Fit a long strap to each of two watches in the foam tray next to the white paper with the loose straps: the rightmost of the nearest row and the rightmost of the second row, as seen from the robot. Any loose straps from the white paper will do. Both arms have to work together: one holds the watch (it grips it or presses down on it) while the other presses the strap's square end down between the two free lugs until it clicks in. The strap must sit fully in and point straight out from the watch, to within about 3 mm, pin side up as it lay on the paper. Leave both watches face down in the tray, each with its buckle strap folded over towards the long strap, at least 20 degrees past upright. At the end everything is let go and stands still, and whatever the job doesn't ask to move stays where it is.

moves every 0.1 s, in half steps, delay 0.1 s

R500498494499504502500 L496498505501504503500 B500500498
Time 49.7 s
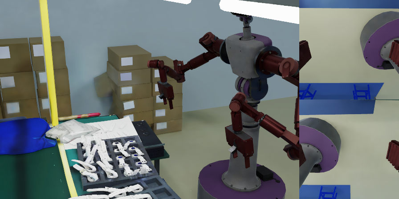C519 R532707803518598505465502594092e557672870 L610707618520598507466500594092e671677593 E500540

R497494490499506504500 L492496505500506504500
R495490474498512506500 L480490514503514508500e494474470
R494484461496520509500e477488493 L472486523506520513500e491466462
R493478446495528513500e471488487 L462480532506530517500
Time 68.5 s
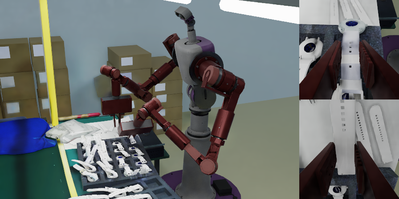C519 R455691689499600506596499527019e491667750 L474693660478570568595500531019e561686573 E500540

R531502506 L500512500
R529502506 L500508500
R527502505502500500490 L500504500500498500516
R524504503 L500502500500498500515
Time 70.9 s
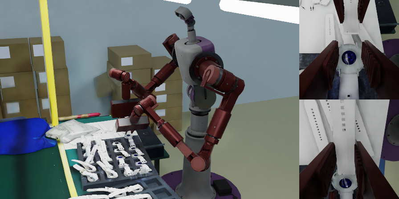C519 R467694687499600509596499526019e497670748 L470693673480569569596501527025e553688583 E500540

L500508498
L501508496
L501506496
L500506498
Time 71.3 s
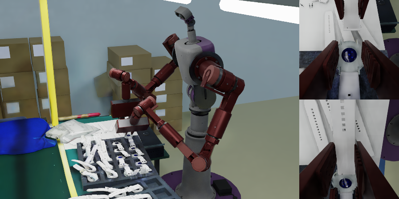C519 R467694687499600509596499526019e497670748 L470695673480569569596501526025e554688583 E500540

L500506498
L500508498
L501508496
L501508496
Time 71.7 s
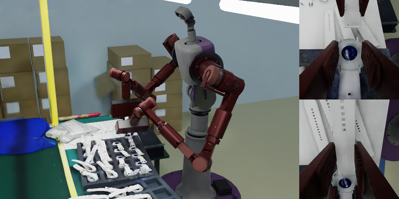C519 R467694687499600509596499526019e497670748 L470695672480569570596501526025e555689583 E500540

L500504498e500504510
L502504500e500506512
L500506498
L500506498
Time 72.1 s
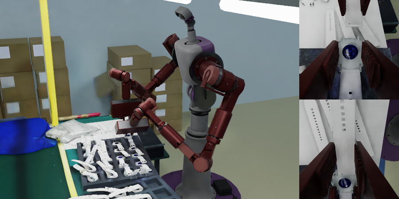C519 R467694687499600509596499526019e497670748 L470696672480568570596501527025e556689584 E500540

L500506498
L500504498
L500504498
L500504498
L500504498
L500504498
L500504498
L500504498
L500504498
L500504498
L500504498
L500504498
R497502493 L500504498
R496504489502502500490 L500504498
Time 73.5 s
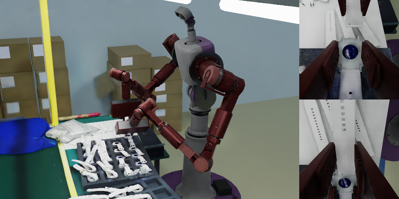C519 R467694687499600509596499526019e497670748 L470696672479568571596501527025e556689584 E500540

R496502491 L500504498
R499504496
R500508500 L500504498
R500508500 L500504498
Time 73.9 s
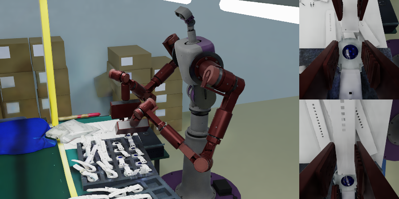C519 R466695685498600510597499526019e497669747 L470696672479568571596501527025e556689584 E500540

R500508500 L500504498
R500508500 L500504498
R500506500 L500504498
R500504500 L500504498
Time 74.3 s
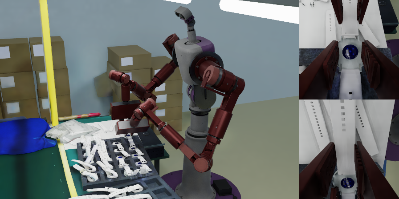C519 R466696685498600510597499526019e497670747 L470696672479568571596501527025e556689584 E500540

R500504500 L500504498
R500506500e492502509 L500504498
R500506500e490502508 L500504498
R500504502 L500504498
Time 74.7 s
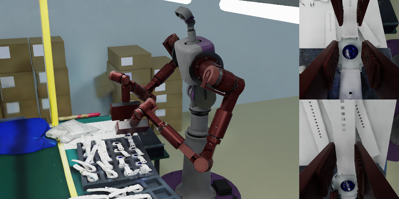C519 R466697685498599510597499526019e497670748 L470696672479568571596501527025e556689584 E500540

R500504500 L500504498
R500504500 L500504498
R500504500 L500504498
L500504498
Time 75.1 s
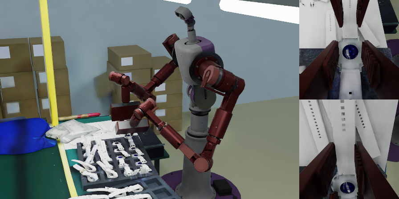C519 R466698685498599510597499526019e496670749 L470696672479568571596501527025e556689584 E500540

R500504500 L500504498
R500506500 L500504498
R500504500 L500504498
R500500500 L500504498
L500506498
L500506498
L500504498
R500500500 L503496496498502500509
R500498500 L503490494498502500509
L503488486502500500500
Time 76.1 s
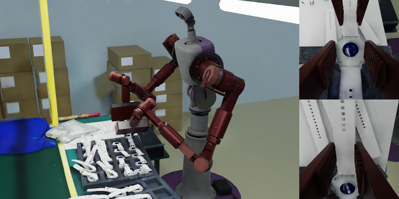C519 R466698685498599510597500526019e497670749 L470696671480569570596501526033e557689583 E500540

L506486481508500502500
L509492465514500503500
L513498454520500504500
L513504452520500504500
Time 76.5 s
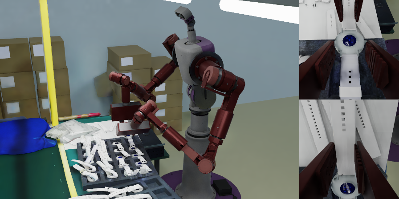C519 R466698685498600510597500526019e497670749 L472694666480563575597501525034e561689581 E500540

L513508456520500504500
L511510465518500503500
L509514475516500501500
L505516487512500502500
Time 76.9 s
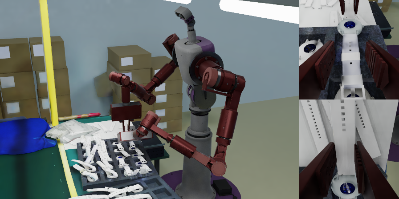C519 R466698685498600510597500525019e497670749 L474695657478551583597501525034e573690578 E500540

L503518496510500502500
L502514500506500501500
L502508500
R500500500500500500516 L500504500502500500466
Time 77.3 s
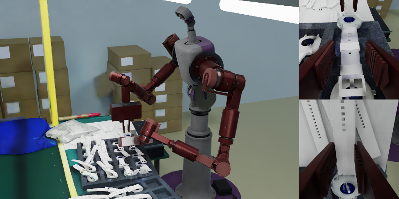C519 R466698685498599510597500525019e497670749 L474697656477546586597501525034e577691579 E500540

R500502500500500500516 L500504500500500500466e500504510
R500502500500500500507 L498506498500500500482e500504510
L500500500500500500482
L500502500500500500482
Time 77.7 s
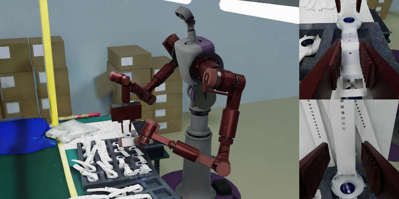C519 R466698685498599510597500526035e496670749 L474697656477545586597500525019e578691580 E500540

hold
R499492504 L500500498498500500490
R499482506 L500500498496500499490
R495468517498500500511 L500498498490500498490
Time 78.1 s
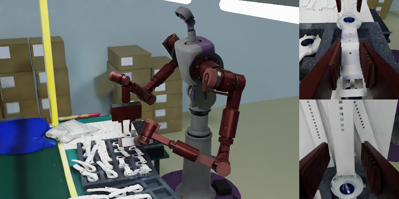C519 R467698685498599510597499526035e496670749 L474698656477545586597500526019e577691580 E500540

R492456529494500499511 L500494498488500498490
R488460542492498498500e471502533 L501492496484500497490
R484470552491498496500e471508543 L501490494481500494490
R473480574489500496500 L502486490476502495490
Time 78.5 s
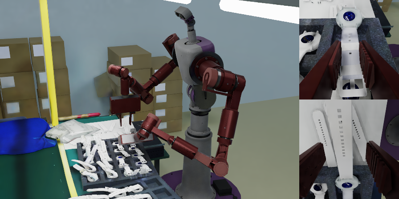C519 R465689692499600506596499527045e492670754 L475697655478555581597500526019e573690577 E500540

R468488590486500497500 L503486486474500495490
R464496601484500497500 L503486484473500493490
R462500611483500495500 L505488485471502492490
R462502611483500495500 L503490484471500494490
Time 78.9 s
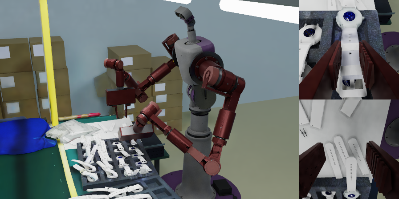C519 R458687711502600494596500527045e485674773 L476695652482571569597499526019e563686573 E500540

R462504611485500495500 L503492484473500495490
R464506601487502495500 L502494488478500496490
R471504588487502495500 L500496490482500497490
R476502571488500498500e498502583 L501496494488502498490e471496513
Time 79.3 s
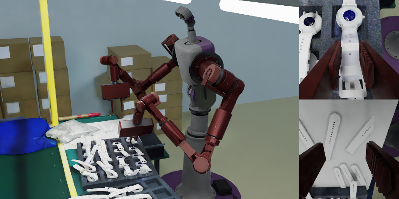C519 R450687733506598483596499527045e485679793 L477694649486583554597500526019e553682571 E500540

R481502557492500498500e495496577 L500496498492500498490e481502515
R486502540
R492502523498500500500
R498502510
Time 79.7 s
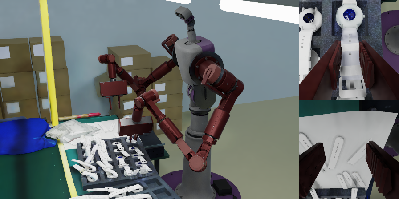C519 R447687744507597477596499527045e485679806 L477693649487586550597500525019e549682573 E500540

Re497496516
Re493494513
hold
hold
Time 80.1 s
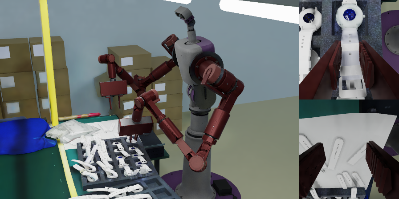C519 R447687745507597477596499527045e485679808 L477693649487586550597500525019e549682573 E500540

hold
L498500500496502499490
L498500500492502498490
L497498504485500495490
L495498505477500493490
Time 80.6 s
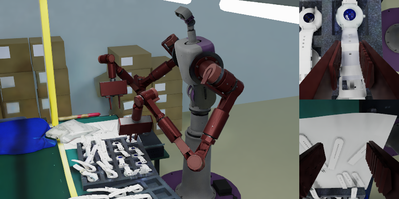C519 R446687745507597477596499527045e485678808 L477693649488588546597500525019e545681574 E500540

L493496507469502494490
L492496509463502493490
L492496511463504493490
L493496513461504490490
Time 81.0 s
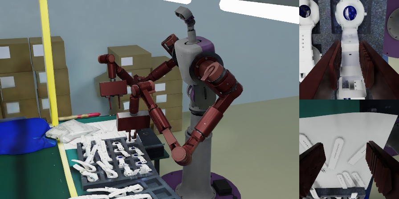C519 R446687745507597477596499527045e485678808 L476693650494597524597500525019e530675580 E500540

L493498513461502490490
L493498515461502490490
L495500515461502490490
L495498515461502492490e428434543
